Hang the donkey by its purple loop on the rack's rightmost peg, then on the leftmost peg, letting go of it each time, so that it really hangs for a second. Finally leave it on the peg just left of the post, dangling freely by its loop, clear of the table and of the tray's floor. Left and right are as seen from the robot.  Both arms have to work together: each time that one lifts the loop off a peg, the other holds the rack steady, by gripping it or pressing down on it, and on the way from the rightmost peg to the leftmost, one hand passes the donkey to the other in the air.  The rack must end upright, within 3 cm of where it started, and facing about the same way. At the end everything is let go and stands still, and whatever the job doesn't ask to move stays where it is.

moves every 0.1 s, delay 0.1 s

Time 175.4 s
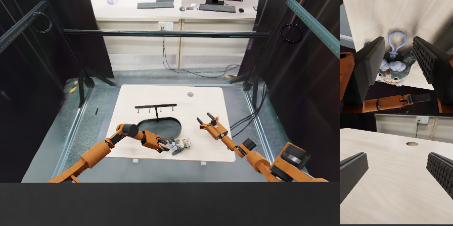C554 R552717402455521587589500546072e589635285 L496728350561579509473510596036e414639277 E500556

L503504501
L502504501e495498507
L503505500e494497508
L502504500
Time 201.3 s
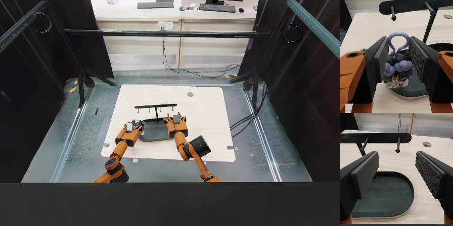C554 R505680377490549586599500511047e557640241 L455689372509550586599500489026e396647242 E500556

R501500501500500499492 L499501508
R501500500500500500492 L499501507
R500500500500500500492 L499501506
R500501500500500500492e512504510 L500500506
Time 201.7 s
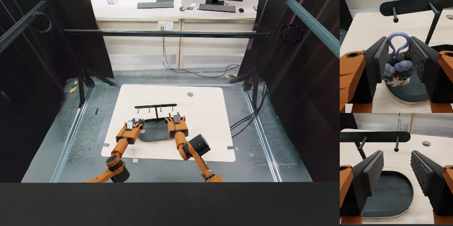C554 R505680378491550586599500511035e560642244 L454689375509550586599501490026e397647244 E500556

R500501500500500500494e515505513 L500500505
L500500504
L500500504
L500500503
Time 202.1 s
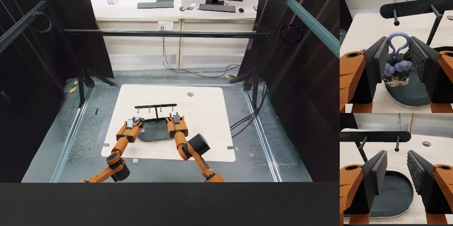C554 R505680378491550586599500511027e563643247 L454689377509550586599500490026e397647246 E500556

Re512503510
Re510503509
hold
hold
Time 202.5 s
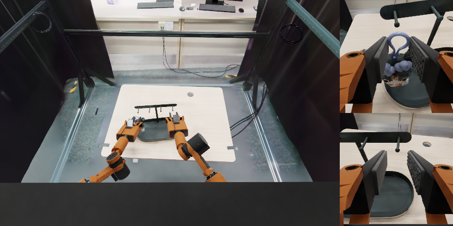C554 R505680378490550586599500511027e565643248 L454689377509550586599500490026e397647246 E500556

hold
hold
hold
hold
hold
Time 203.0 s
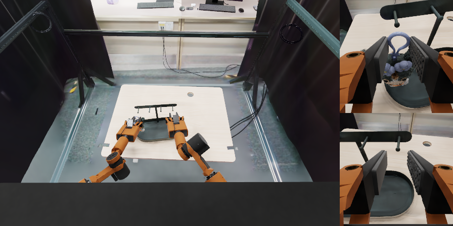C554 R505680377490550586599500511027e565643248 L454689377509550586599500490026e397647247 E500556

hold
L500501504
L501501508
L501500515
Re508502508 L501499521
Re510502510 L500499521
